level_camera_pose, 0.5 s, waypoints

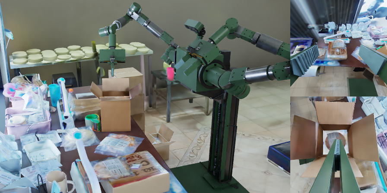R -194 551 1899, 2 85 -52, -100 -2 -7, 0. L 155 363 1332, -74 62 -27, -36 -2 93, 86. Camera 868, 0 34 94, 100 0 0
R451638725502585448400498493000 L539591583426562473464498593086

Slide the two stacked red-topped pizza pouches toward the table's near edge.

R453638756505577436400500493000
